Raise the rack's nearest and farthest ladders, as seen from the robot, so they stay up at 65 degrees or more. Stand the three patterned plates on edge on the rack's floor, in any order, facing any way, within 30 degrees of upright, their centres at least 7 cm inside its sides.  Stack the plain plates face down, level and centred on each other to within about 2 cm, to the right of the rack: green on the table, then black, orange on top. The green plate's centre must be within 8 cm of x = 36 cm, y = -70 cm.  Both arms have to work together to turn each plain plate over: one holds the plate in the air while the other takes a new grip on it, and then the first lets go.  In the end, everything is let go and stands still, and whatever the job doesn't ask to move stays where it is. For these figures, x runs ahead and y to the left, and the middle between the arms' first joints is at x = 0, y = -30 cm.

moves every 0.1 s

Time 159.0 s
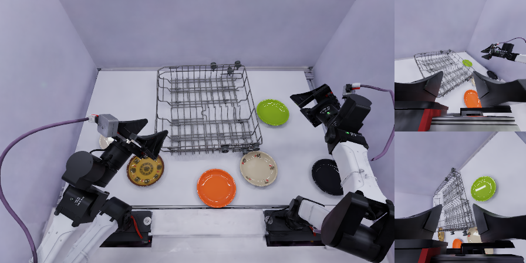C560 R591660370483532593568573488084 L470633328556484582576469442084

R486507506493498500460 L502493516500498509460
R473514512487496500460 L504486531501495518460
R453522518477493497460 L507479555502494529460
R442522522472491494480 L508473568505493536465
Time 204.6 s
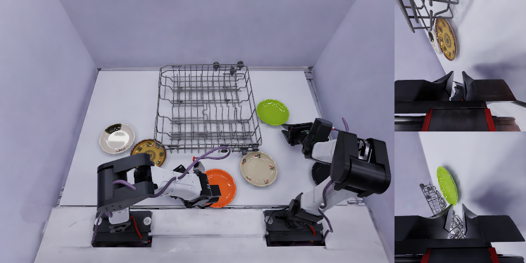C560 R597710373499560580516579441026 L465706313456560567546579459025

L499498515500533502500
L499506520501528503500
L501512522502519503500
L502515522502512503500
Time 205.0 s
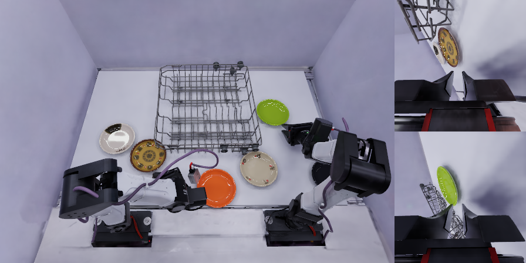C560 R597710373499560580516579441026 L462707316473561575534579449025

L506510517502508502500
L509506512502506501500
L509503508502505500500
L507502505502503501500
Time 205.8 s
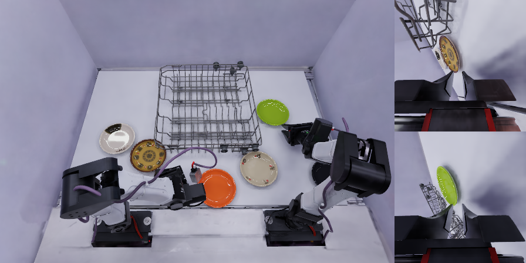C560 R597710373499560580516579441026 L464708320477559577531580448025

L499502500
hold
hold
hold
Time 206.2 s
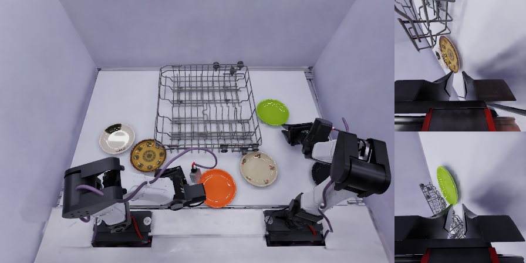C560 R597710373499560580516579441026 L463709320476559577530580448025

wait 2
R507498507502501499500 L490505505
R513496514504502498500 L481510511
R511500519503502498500 L476512515
R508503525503503498500 L482508516500502497500
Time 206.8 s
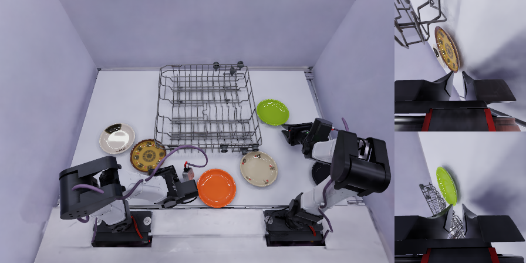C560 R597711373499560580516579441026 L454713322471559576528581448025

R506502527503503499500 L508503517501506492500
R503499528504502499500 L526501517501509488500
R502496525504502499500 L525505518501508489500
R501495524504502499500 L512510519500506492500
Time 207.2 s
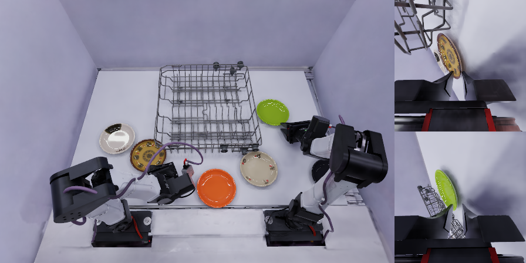C560 R597713377499561580517578440026 L456714326478558578530580448025

R500498517502501500500 L500513518498503495500
R499502512501500501500 L497513517498503497500
R500502510 L502511515498503496500
R500501510 L501512511497503496500
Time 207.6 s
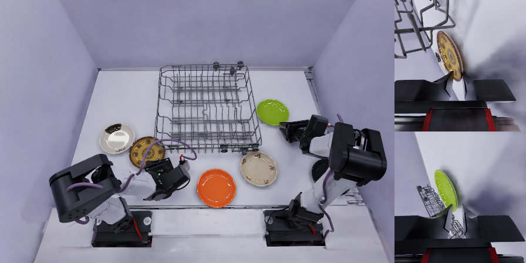C560 R597713378499561579517578440026 L451715331475556579529582451025

R501499511 L503513507495503495500
R501498511 L504514505494503494500
R501498511 L502513501494503496500
R501498511 L500512499495502497500
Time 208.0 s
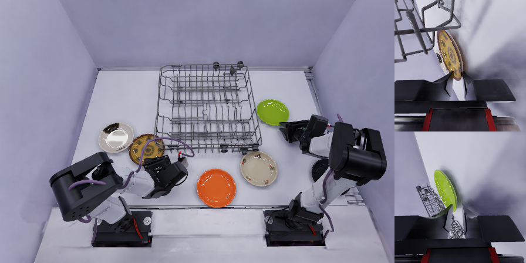C560 R597714378499561579517578440026 L450715334474554580528583453025

R501498510 L501512497495502497500
R501496508 L502512496494502497500
R501496505 L503512495494502496500
R501497503 L503512495494502496500
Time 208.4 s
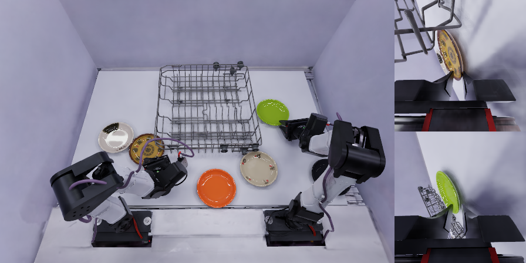C560 R597713380499560580517579441026 L449715334474554580528584453025

L503513495494502496500
L503513495493502496500
L503512495494502496500
L503512495494502496500
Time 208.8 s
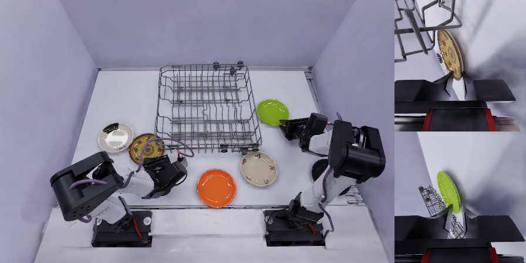C560 R597713381499560580517579441026 L449715334474554580528584453025

R500501499499500500474 L504512495494502496475
R500501499499500500474 L504512495493502496475
R500501499499500500485 L504510496495501496486
L504504499497500496500
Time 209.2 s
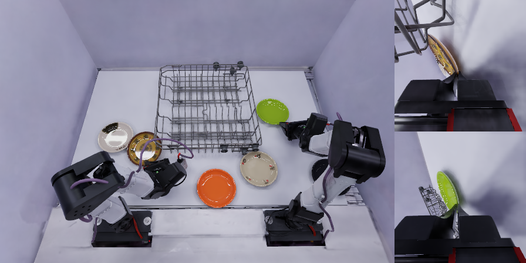C560 R597713381499560580516579441004 L449717333475557578528582450004

L504504499498500497500
L504504499498500497500
L504504499498500497496
L504504499498500497497
L504504499498500497496
L504504499498501497496
L504504499498501497497
L504504499498501497497
L504504499498501497497
L504504499498501497497
L505493503503500497497
L506481507507499497497
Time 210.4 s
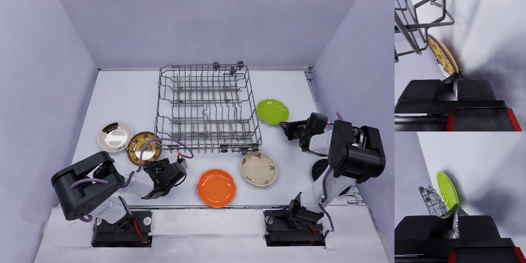C560 R597713381499560580516579441004 L449717333475557578528582450004

L506477505509496496496
L505473502511494496497
L501476494511491498496
L496478486510490501496
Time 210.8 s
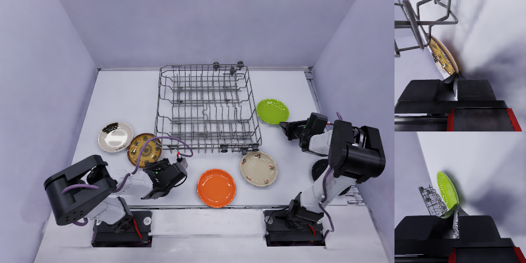C560 R597713381499560580516579441004 L450716330475559577535579450004

L490479480510489503497
L485479478510488503496
L484475481510489503496
L485471486511491503496
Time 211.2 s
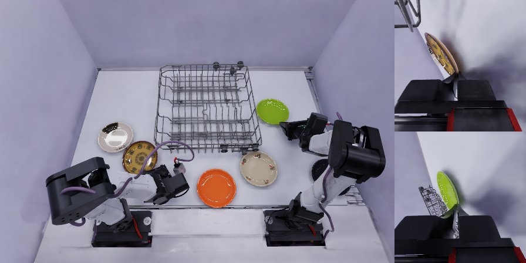C560 R597713381499560580516579441004 L447715322468560573540578452004

L490455496512495503497
L496441504512498504497
L488433508504493502497
L477431508494488501497
